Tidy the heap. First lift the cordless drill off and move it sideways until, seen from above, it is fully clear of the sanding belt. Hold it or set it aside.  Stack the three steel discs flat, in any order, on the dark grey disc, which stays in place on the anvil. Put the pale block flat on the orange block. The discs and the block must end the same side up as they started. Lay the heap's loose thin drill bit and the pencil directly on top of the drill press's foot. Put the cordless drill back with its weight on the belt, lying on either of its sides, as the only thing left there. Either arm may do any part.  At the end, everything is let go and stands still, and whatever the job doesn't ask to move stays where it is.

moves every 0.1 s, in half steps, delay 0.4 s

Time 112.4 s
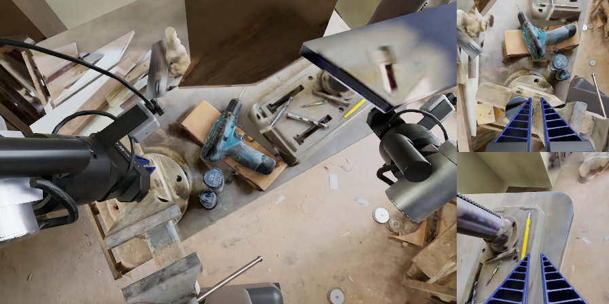C574 R588659319520568570570540441017e612597218 L464631282531590530569500428017e389582235

hold
hold
hold
hold
hold
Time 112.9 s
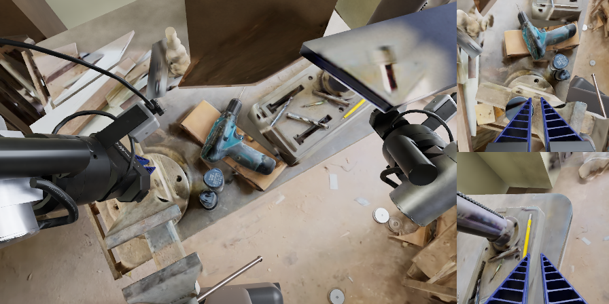C574 R588657318520568571570540441017e612595217 L464631282531590530569500428017e389582235

hold
hold
hold
hold
hold
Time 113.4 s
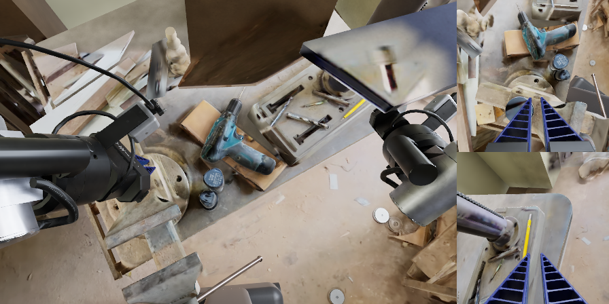C574 R588657318520568570570540441017e612595217 L464631282531590530569500428017e389582235

done
